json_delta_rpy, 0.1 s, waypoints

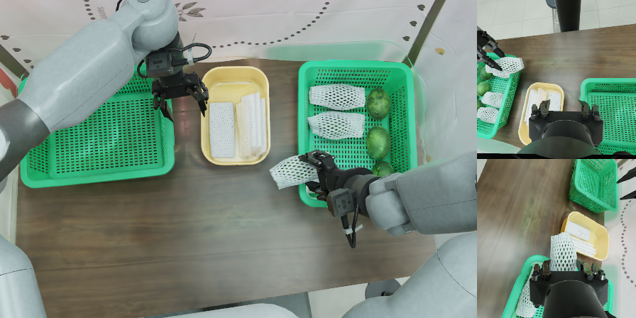R 351 -238 165, 41 33 -85, 87 14 47, 57. L 487 -10 224, -34 -12 -93, 0 99 -12, 66. Camera 134 -61 1325, 22 -3 -98, -15 -99 0

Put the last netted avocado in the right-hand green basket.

{"right": {"position": {"x": 21.6, "y": -49.3, "z": 2.2}, "rotation": {"roll": 1.9, "pitch": 2.7, "yaw": -4.3}, "grip": 0.52}, "left": {"position": {"x": 0.2, "y": 0.0, "z": 0.0}, "rotation": {"roll": -0.2, "pitch": -0.4, "yaw": -0.1}, "grip": 0.72}}
